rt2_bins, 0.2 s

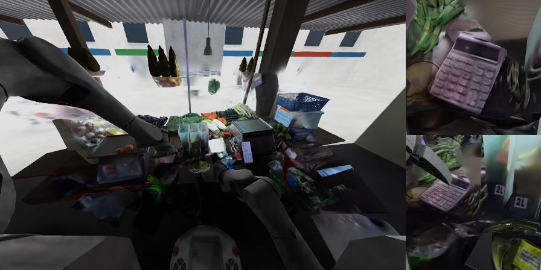R 355 45 200, 70 47 -55, 56 -83 0, 119. L 491 272 161, 55 19 -81, 32 -95 0, 118. Base. Camera -100 25 722, 83 0 -55, 0 -100 0

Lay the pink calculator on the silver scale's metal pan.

0 128 128 128 128 128 128 2 128 128 128 128 128 128 4 136 128 127
